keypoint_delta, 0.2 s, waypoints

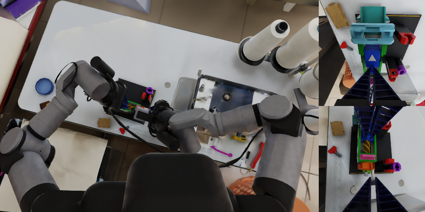R -38 1055 177, -46 80 38, 30 -26 92, 11. L -132 1047 199, 23 97 -7, 31 -1 95, 7. Camera 1159, 0 98 18, 100 0 0

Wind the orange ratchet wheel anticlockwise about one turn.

R500501499504497511497503491 L500500500503500512495500487
